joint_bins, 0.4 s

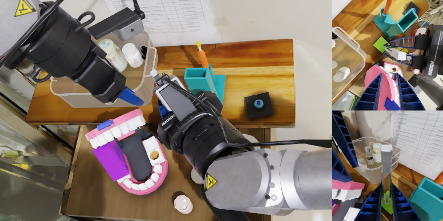R joints -103 -56 112 -119 15 41 31, 488 36 86, 70 62 -36, 67 -74 2, 16. L joints -113 54 -92 -70 -52 -78 -86, 456 81 144, 0 -30 -95, -66 -72 22, 30. Camera 151 -195 717, 42 31 -85, 14 -95 -28

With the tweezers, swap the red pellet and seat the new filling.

142 140 108 129 97 157 103 22 128 128 128 128 128 128 128 74
